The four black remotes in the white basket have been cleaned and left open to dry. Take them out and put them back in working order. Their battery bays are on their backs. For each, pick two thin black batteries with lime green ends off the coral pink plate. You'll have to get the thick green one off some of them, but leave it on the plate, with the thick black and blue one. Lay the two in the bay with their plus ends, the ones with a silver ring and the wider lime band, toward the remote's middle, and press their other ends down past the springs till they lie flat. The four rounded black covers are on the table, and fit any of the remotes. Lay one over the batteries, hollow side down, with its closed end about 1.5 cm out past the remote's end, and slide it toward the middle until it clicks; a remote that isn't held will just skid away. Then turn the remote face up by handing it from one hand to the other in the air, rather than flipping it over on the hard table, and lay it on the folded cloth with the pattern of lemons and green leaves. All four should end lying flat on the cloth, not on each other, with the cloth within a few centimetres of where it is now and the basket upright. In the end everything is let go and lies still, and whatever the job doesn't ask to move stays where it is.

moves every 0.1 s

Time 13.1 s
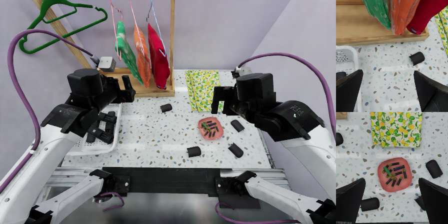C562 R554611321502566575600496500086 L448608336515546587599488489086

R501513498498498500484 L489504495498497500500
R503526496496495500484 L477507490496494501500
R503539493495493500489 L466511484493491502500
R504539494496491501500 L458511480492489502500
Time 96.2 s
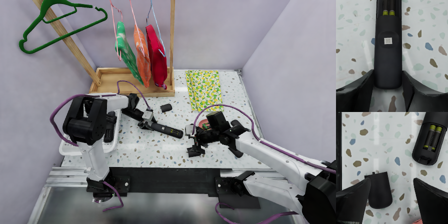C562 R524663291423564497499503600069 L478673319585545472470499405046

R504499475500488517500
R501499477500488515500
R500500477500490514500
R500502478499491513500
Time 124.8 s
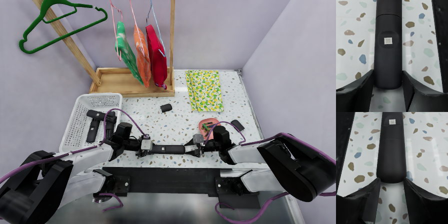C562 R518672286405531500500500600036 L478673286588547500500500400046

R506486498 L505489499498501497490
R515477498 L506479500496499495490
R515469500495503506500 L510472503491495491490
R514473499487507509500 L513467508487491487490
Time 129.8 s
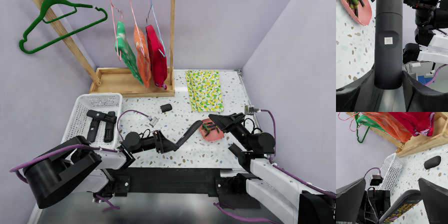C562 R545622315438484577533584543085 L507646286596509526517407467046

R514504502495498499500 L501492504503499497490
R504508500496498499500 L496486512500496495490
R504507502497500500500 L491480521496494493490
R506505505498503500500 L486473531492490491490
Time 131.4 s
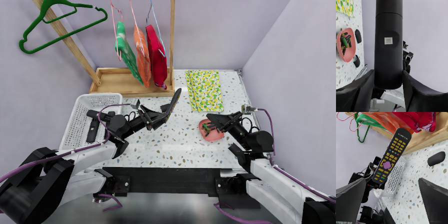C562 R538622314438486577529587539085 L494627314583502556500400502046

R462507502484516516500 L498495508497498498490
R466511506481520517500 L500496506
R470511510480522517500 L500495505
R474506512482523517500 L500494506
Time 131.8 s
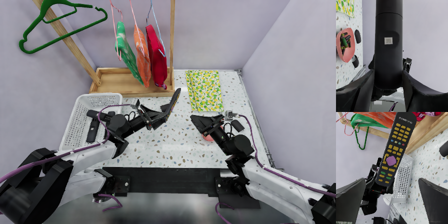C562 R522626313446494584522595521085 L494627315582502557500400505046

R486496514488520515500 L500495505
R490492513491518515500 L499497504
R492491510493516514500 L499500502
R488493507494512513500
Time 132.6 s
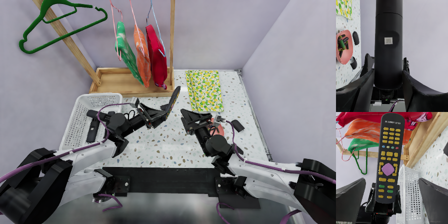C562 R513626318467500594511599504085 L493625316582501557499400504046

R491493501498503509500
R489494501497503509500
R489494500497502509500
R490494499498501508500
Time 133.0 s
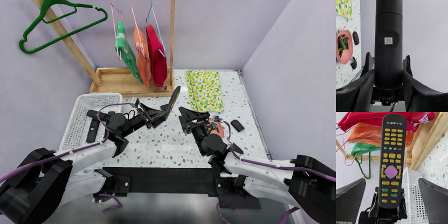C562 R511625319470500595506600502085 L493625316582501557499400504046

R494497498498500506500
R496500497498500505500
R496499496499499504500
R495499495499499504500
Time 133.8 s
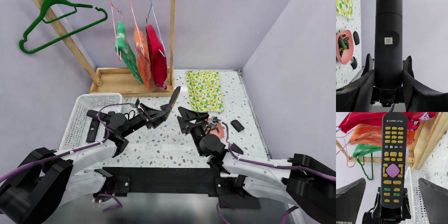C562 R510625319471501596502600500085 L493626316582502557499400504046

R499498499
R499498499
R500498499
R500498499
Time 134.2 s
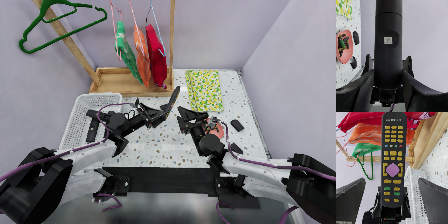C562 R510625319471501596502600500085 L493626316582502557499400504046

R500498499
hold
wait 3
R498501504499497501500
R496501507499494502500
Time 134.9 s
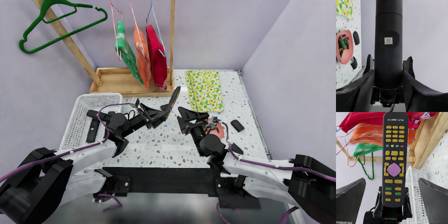C562 R509624319469501595502600500085 L493626316582502557499400504046

R494502510498492502500
R493504512497490502500
R491506515497492501500
R489509516497493500500
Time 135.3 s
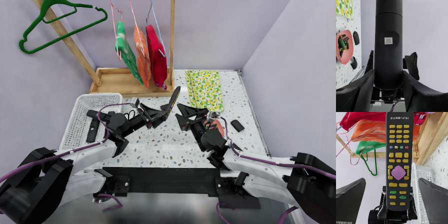C562 R508623322463500593499600499085 L493626316582502557499400504046

R488510517497496499500
R490509517498497499500
R493508517
R495507517
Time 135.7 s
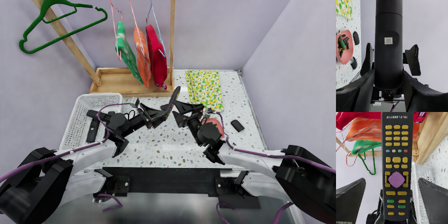C562 R504624326461501592499600498085 L493625316582501557499400504046

R496507515
R497505514
R499505511
R500505511
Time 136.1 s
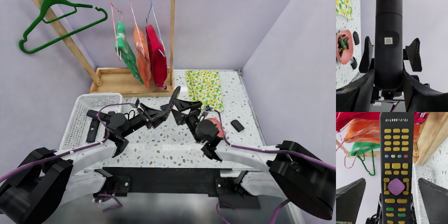C562 R503624329460501592499600498085 L493625316582501557499400504046

R499506511
R498507512
R499507513
R501507510
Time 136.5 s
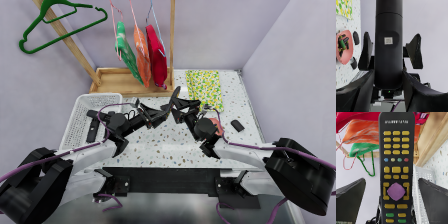C562 R502624331460502592499600498085 L493625316582501557499400504046

R502506508
R502506506
R502506506
R502506506
R502506506
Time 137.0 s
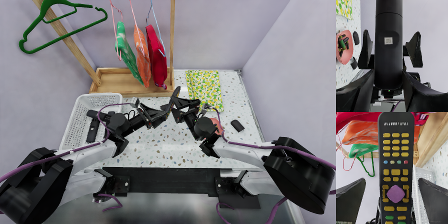C562 R502625332460502592500600498085 L493625316582501557499400504046

R502505504
R501501502
R500498501
R500497500
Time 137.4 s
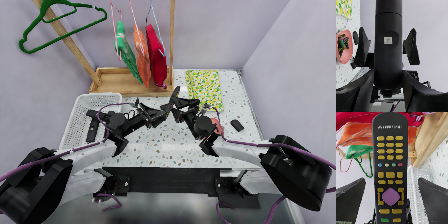C562 R502626333460503592500600497085 L493625316582501557499400504046

R501497500
R501498500
hold
hold
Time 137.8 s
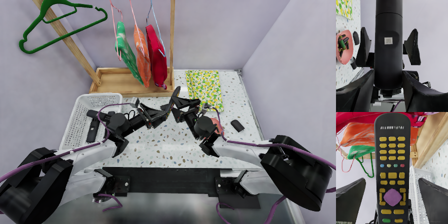C562 R502625333460502592499600497085 L493625316582501557499400504046

hold
hold
hold
R500501500499500500460 L500500500500500500531
R500501500499500500460 L500500500500500500531
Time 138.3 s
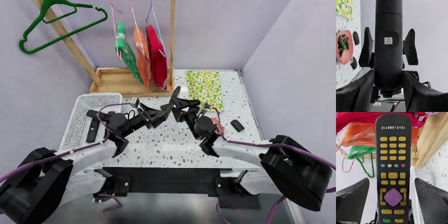C562 R502626333460502592499600497063 L493625316582501557498400504060

R500501500499500500460 L500500500500500500529
R500498500500500500460 L500503500
R500497500501500501460 L500505500497500501500
R500497500501500501460 L500505500497500501500
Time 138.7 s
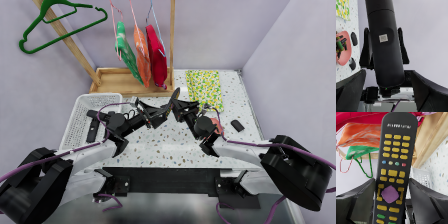C562 R502626333460504592500600496052 L493624316582499557498400502076

R500497500 L500505500497500501500
R500497500 L490505492497500501500
R500497500 L479505484
R500497500 L470495478496496503500
R500497500 L468484475496494504500
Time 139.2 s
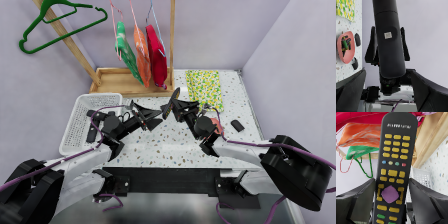C562 R502626333460503592500600496052 L487623314579501561499400503076

R500497500 L472475481493490507500
R500498500 L472481490487485511500
R511502508499499495490 L467499503480481514492
R521507516498498489490 L459508513478478516492
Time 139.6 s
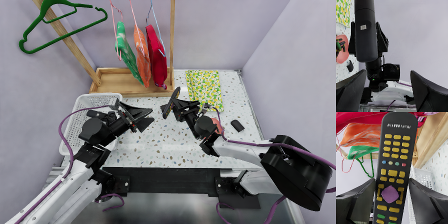C562 R504626334460503592500600496052 L478610309571505570503400504072

R531511523497497483490 L456522515478479516494
R534511523497496479490 L458529512478481516500
R526507517498493479490 L466525507482485513500
R523507516498491479490 L468520505486486513500
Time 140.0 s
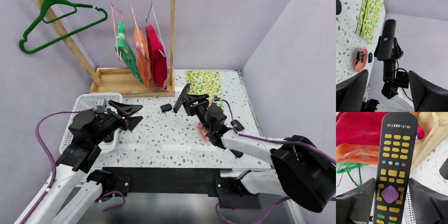C562 R517630343463513592514599492052 L466616314555528579515404523069

R523510517497491477490 L468515505489487512500
R523511516497491478490 L469512505490487512500
R525511517497491477490 L468511506490487512500
R526513516496491477490 L468512506490487512500
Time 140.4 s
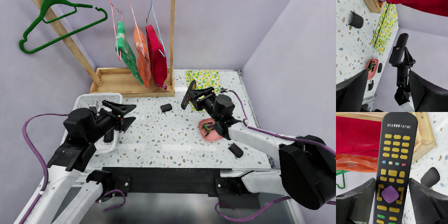C562 R526632351462522590532594490052 L457619316541540582522408534069

R524514515496491478490 L470514507490488512500
R526517517495491477490 L469516507489488512500
R526523518494491476490 L469516507489488513500
R525525517493492476490 L469514507490489512500
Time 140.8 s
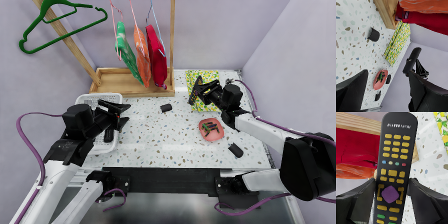C562 R536634359464531588548587489052 L449624318526552581527415546069

R527525517493492476490 L468514507490489513500
R528524517493492476490 L468515507489489513500
R527522516494492478490 L470513506490489513500
R529523518494492477490 L469514506489489513500
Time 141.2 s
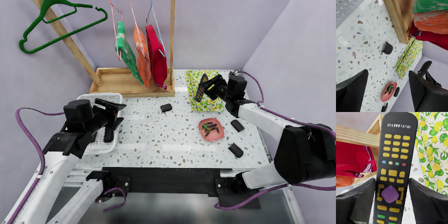C562 R546638367468541585564576487052 L441630321512562577532424557069

R529523518494492477490 L467514506489489513500
R527522517494492478490 L468513506489489513500
R528521517493492477490 L467514506488490513500
R529522518493492477490 L467514506488490514500
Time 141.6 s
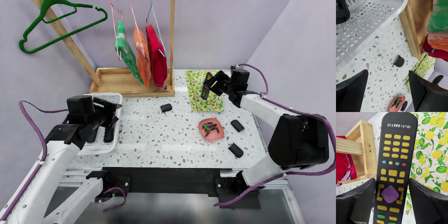C562 R555643375473550583577562487052 L433635323498571570534434567069

R527521517493492478490 L468513506488490513500
R529523518493493477490 L467514505488490514500
R531525518492493476490 L466514504487490514500
R529523518493494477490 L467512504488491513500
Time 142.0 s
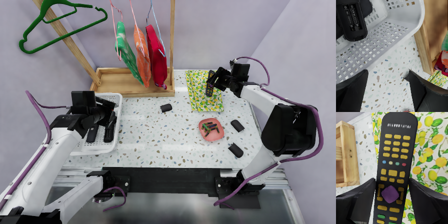C562 R563647383478557579588547491052 L425640326484578561536447577069

R530524520493495477490 L466513504487491513500
R530526521492495476490 L466514503486491514500
R528525520492496477490 L467513503486492513500
R529527521492496476490 L466514502485492514500
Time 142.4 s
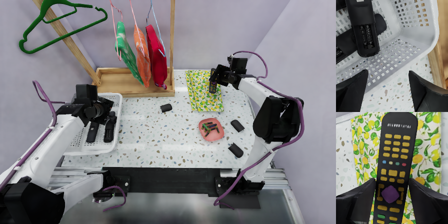C562 R571653393486562577595530493052 L417645328472582550536461585069

R529529518491496476490 L465514502484492514500
R528527516492496477490 L467513501485492513500
R524525510492496480490 L468513500484493513500
R520523502492497483490 L469513498485493512500
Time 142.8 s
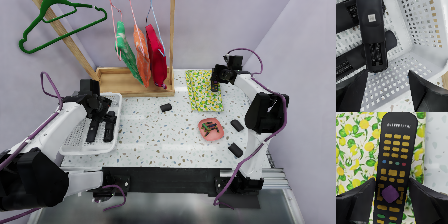C562 R577660401495567574599514495052 L410650331461585537534476591069

R516518500493497485490 L472511497486494511500
R513514499495498487490 L475509496487495510500
R510509497495499490490 L479507495488495509500
R507505495496499493490 L482505495490496508500
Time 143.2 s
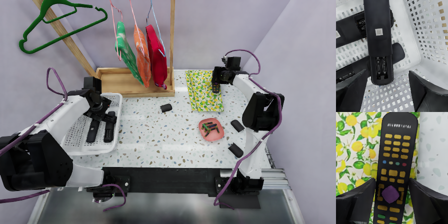C562 R580664402499569573600506496052 L405654332455585527533488594069

R505502496496499494490 L484504495491496507500
R504501495497499495490 L485504494491496507500
R504501495497499496490 L485504495492496507500
R503502495497499496490 L485504495492497507500
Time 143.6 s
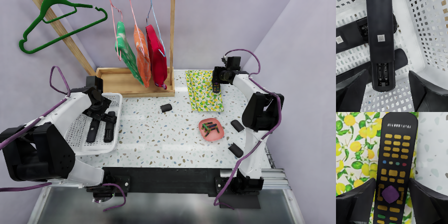C562 R580664402500569572600504497052 L402656333451584522532494595069

R503502495497500496490 L487503493493497506500
R502501496497500497490 L489500494494497505500
R501500498 L491498494495497504500
L492497494496498504500
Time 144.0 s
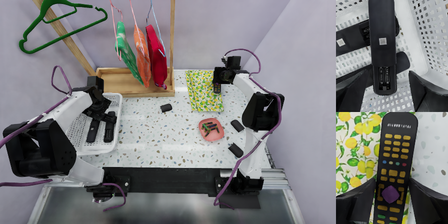C562 R582664401502571571600501496052 L401657333450584520531497595069

R498501500 L492498493496498504500
R498503499 L492498493496498504500
R498502500 L494498494497498503500
L496499496498498502500
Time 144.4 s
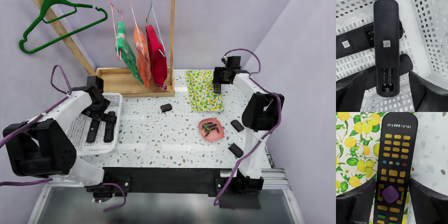C562 R582664401502571570600500496052 L400657332447583517530500595069

L498499498
hold
hold
hold
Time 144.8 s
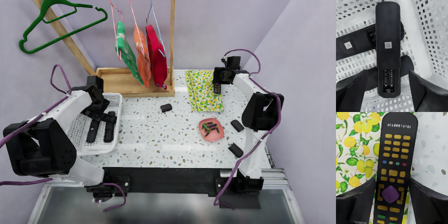C562 R582665401502571570600500496052 L399656332446583516530501595069

hold
R499502499502497501490
R498505498502493500490
R497507497503489500490
R495509495503486500490
R497508496503489501490
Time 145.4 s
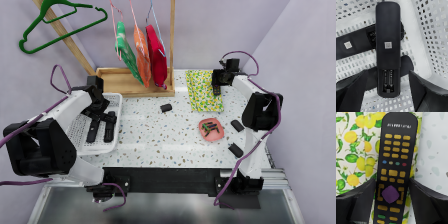C562 R580669400498572570600499504052 L399656332446583516529500596069

R499504498504492501490
R500499500504495501490
R499500500504497501490
R499502500503497501490
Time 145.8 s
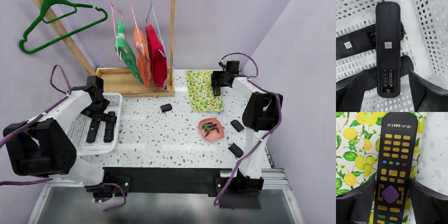C562 R581670400496570571600499507052 L399656332446583516529500596069

R499502499502497501490
R499503498502497501490
R499506498
R499506498
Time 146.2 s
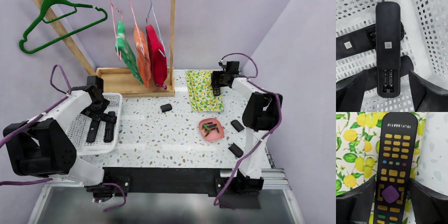C562 R581670401496569572600499507052 L399656332446583516529500596069

R499505497
R499506496
R499506496
R499506496500498501515
